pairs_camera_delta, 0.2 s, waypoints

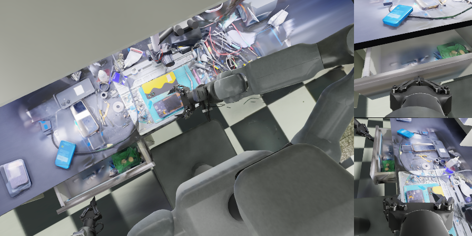R -20 -52 1000, -60 16 78, -31 -95 -5, 89. L -385 372 1163, -12 -54 83, 98 -20 2, 0. Camera 1144, 0 -13 -99

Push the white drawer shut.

R: position x=+0 y=-1 z=+0 rotation rx=+0.1 ry=+0.0 rz=-0.2 grip=+1 | L: position x=-31 y=-58 z=+5 rotation rx=-0.9 ry=-0.1 rz=+3.2
